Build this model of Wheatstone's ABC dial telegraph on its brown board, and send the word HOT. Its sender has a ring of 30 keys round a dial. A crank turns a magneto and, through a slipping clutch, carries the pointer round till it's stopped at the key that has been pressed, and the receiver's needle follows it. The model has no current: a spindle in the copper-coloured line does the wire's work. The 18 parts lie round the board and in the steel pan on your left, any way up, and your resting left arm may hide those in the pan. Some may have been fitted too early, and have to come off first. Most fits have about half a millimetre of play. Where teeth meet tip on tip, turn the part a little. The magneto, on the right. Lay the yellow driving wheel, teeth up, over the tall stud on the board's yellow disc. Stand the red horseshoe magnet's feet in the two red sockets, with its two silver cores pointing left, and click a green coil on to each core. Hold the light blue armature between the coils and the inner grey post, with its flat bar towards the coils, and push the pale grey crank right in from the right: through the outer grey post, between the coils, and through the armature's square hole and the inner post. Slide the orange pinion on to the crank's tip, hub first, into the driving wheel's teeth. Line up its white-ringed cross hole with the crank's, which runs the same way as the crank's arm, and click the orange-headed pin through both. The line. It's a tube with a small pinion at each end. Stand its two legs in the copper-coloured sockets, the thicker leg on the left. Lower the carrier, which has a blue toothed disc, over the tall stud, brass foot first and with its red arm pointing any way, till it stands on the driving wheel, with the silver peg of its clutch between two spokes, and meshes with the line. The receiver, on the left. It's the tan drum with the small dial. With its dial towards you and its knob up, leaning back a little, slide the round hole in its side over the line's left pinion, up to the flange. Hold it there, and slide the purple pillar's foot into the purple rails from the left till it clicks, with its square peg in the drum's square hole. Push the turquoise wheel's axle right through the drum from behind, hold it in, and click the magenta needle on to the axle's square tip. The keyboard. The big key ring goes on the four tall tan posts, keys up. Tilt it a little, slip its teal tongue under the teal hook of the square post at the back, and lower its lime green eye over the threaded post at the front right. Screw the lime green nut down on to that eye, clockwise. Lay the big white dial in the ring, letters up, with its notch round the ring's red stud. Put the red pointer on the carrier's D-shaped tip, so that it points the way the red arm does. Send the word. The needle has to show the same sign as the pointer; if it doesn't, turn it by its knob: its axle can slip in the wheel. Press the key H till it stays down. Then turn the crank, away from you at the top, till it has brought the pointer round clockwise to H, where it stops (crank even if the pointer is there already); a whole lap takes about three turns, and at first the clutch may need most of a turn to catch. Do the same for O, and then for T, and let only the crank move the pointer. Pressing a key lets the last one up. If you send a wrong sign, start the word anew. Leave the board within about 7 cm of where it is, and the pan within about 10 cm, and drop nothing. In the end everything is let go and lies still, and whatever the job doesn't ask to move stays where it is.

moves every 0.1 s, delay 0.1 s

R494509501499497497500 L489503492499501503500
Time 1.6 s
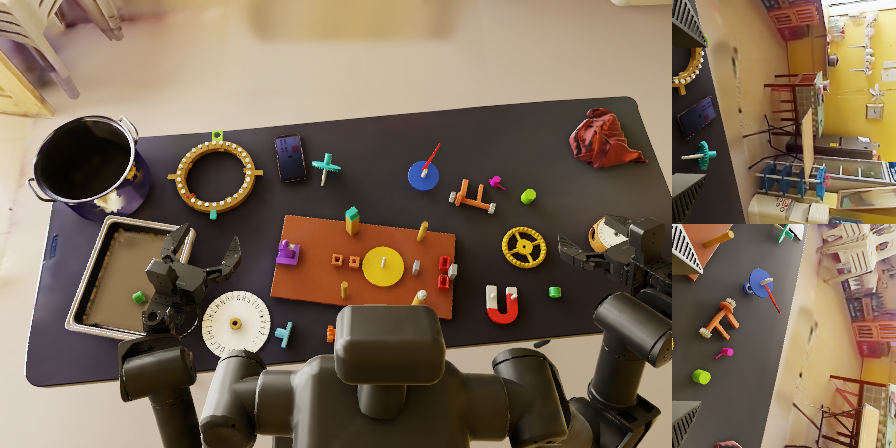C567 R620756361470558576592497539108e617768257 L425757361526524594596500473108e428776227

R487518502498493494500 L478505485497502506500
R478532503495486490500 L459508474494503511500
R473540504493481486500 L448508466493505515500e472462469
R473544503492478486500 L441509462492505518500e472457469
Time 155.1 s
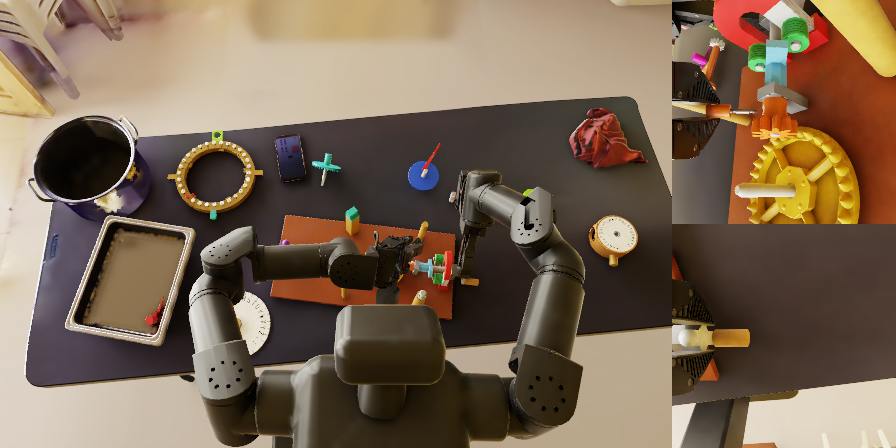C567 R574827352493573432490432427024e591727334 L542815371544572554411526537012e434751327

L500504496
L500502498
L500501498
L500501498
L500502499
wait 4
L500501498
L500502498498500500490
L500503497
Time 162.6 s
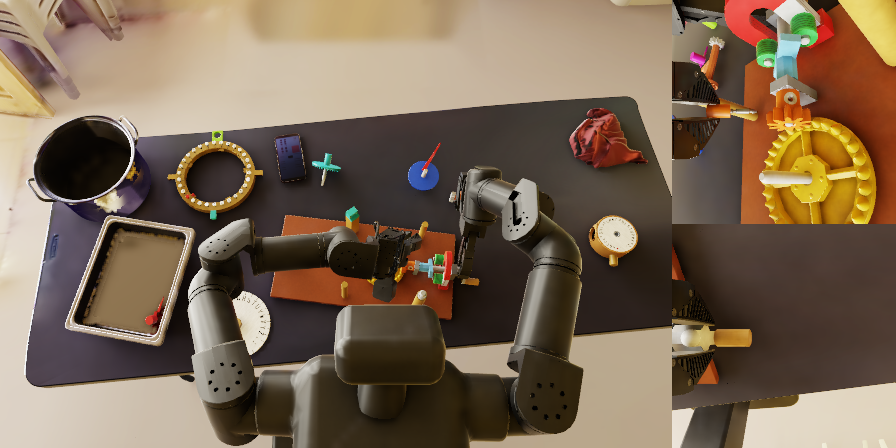C567 R574827353493578438490437423024e589718336 L541812374543575550412522543012e434746330

R500500502527500496490 L498491497505525513490
R501499502528499496490 L498491498506526513490
R501499503528499496490 L498492498506526512490
R501499502528499496490 L497493496506527511490
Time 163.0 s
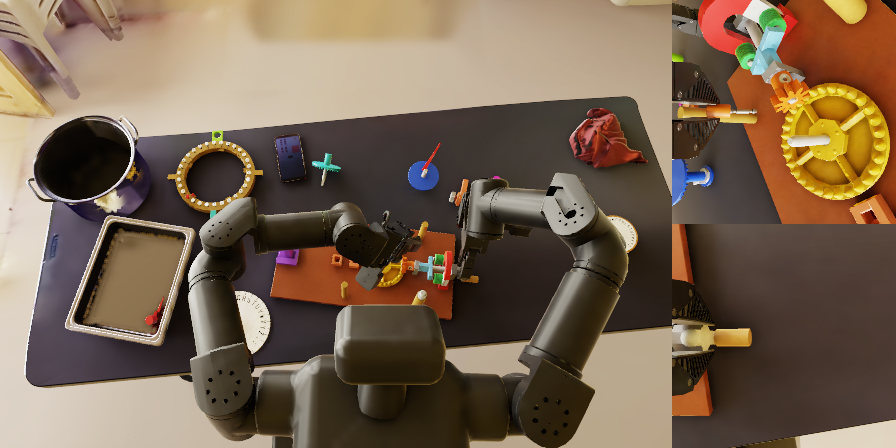C567 R574828353497596472487472405024e602702331 L541808371546580538431505573012e438733335

R501499502528499496490 L497493497506527511490
R501499502528500496490 L497494496505527510490
R500499502528500496490 L498494495505527508490e506480503
R500499502527499496490 L496494494506528507490e500483501
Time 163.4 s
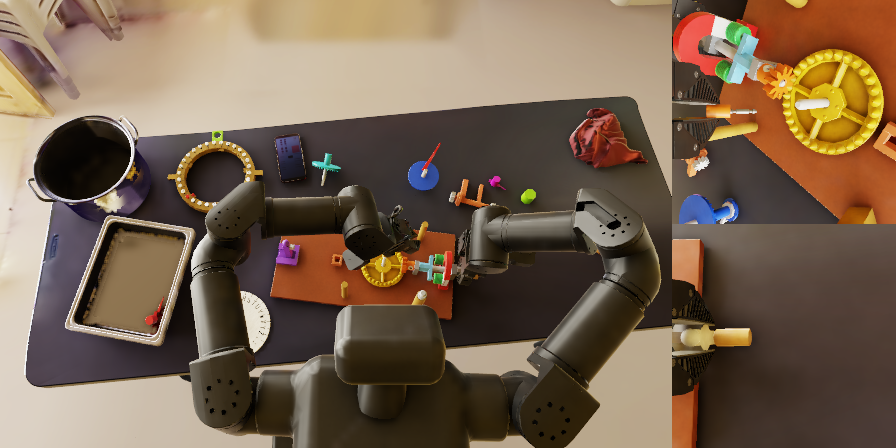C567 R574828355503599514487514402024e613700324 L540806369547585525467491594012e442721338

R500499502527499496490 L499494489505528506490
R499499502528500496490 L498495489506528505490
R499499502528500496490 L498495489506529503490
R499499502527500496490 L495496488505529502490
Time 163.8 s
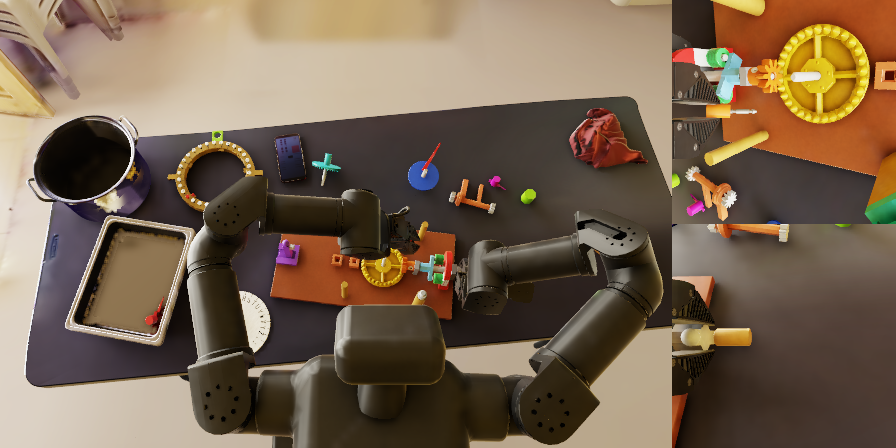C567 R575827355508585553489553416024e618710321 L541803365549587512510481598012e441713338

R498499502527500496490 L495497488505529502490
R498499502520499497490 L495498486505529501490
R498500501514499498490e498526496 L495498486505528500490
R498499501508500499490e500516496 L494499485505528498490
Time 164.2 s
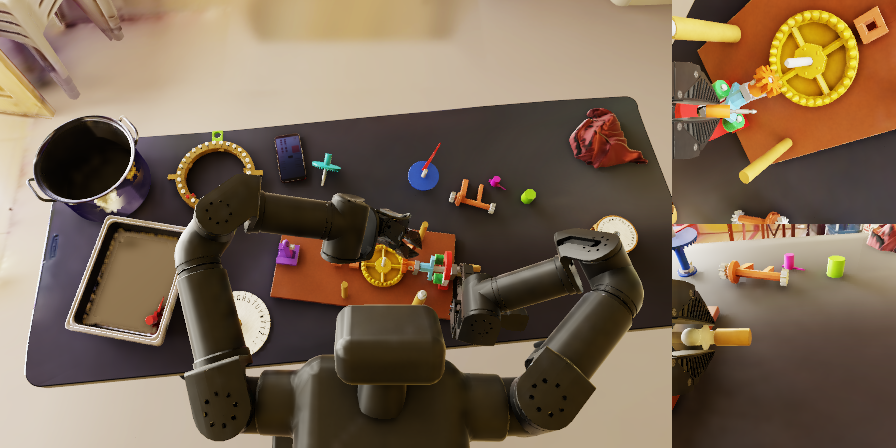C567 R575827356511562577492578438024e616723321 L540801360550587497550474582012e437707337

R498500501 L496498484505528497490e486503497
L495500482505527496490
L497501479505527495490
L495510474505527494490
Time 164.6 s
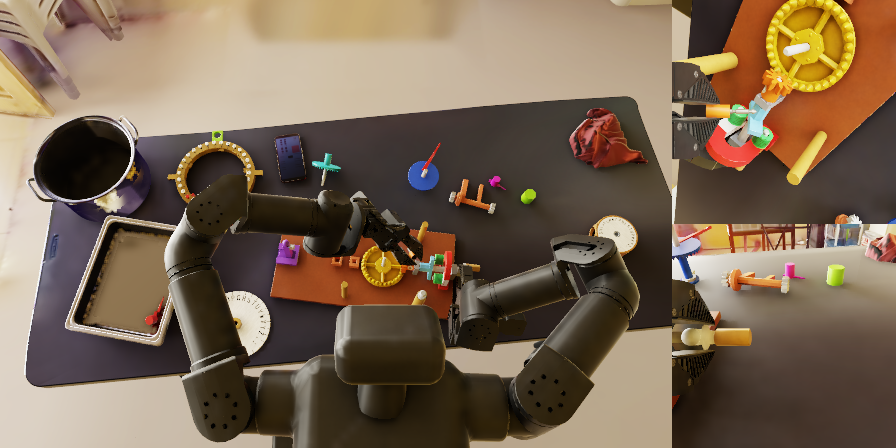C567 R575827356511559580492581442024e616727320 L540800353550585483578464551012e432708336

L495516471505526493490
L495530479502517496490
L497538490500508498490
L499534497
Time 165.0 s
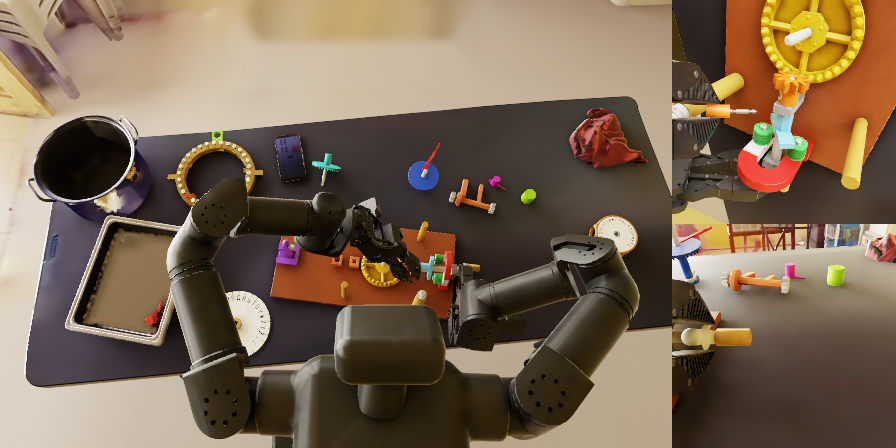C567 R574827356511559580492581442024e616727320 L539807344550582473586455522012e432713337

L499526500e514505503
L500513501e510497502
L497505501
hold
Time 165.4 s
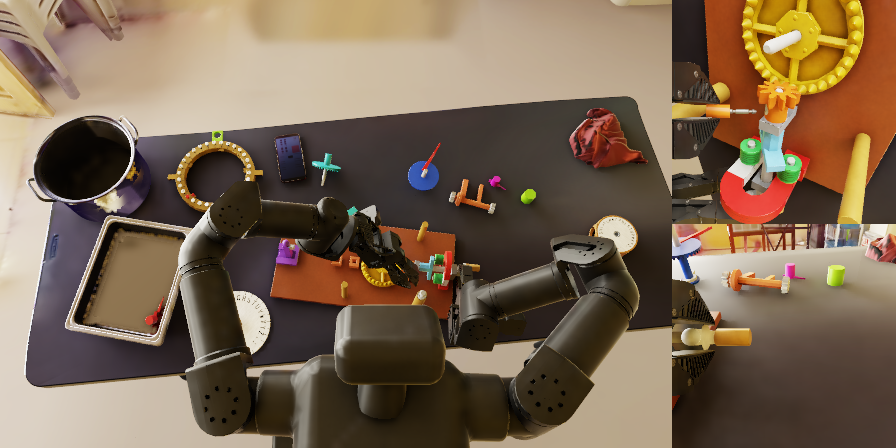C567 R574827356511559580492581442024e616727320 L539816343550582472587455521012e436716338

hold
hold
L498501502499501499490
L497503504499502499490
L497504504
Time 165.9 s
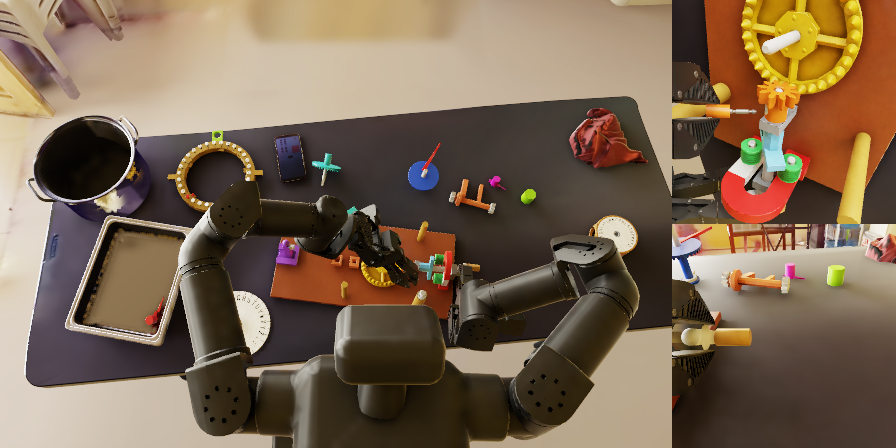C567 R574827356511559580492581442024e616727320 L539816344550582471587454521012e437716338

L499503502
L501503501e509494502
L501504502e510494502
L499504505
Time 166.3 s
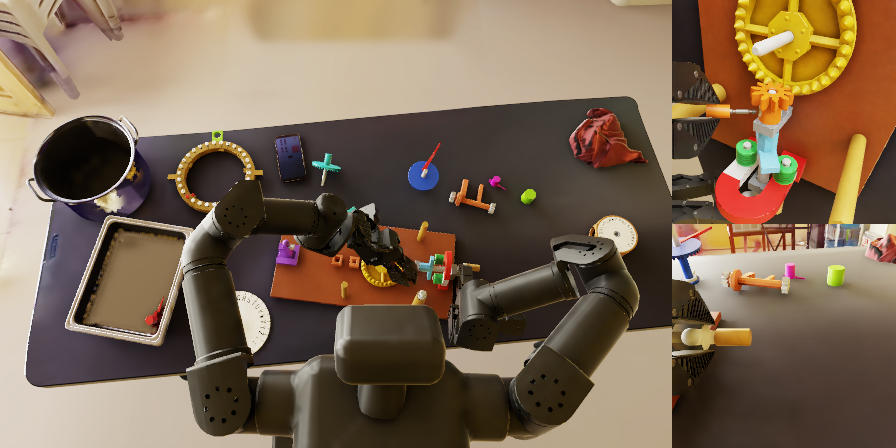C567 R574827356511559580492581442024e616727320 L539817345550581470586454521012e438716338

L499503504
hold
hold
hold
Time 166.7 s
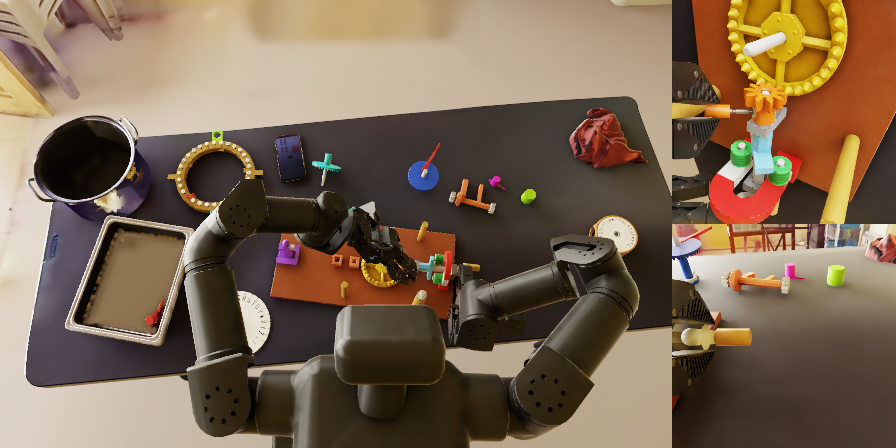C567 R574827356511559580492581442024e616727320 L538818346550582471587454520012e439716338

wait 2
L500501499502500499490
L500502498504500499490
L500501499
L501499501499500500490
L500499502e506496501
